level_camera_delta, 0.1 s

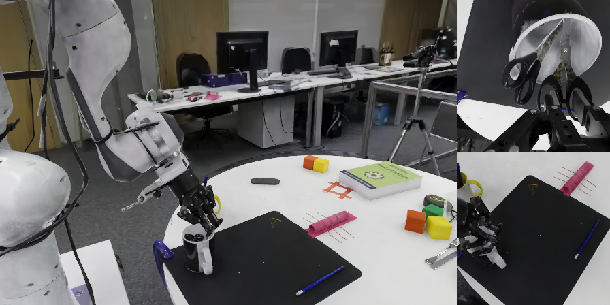R -59 484 694, 50 85 -17, 49 -12 86, 22. Camera 615, -1 37 93, 100 3 0

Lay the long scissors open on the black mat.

R500500500500500500497
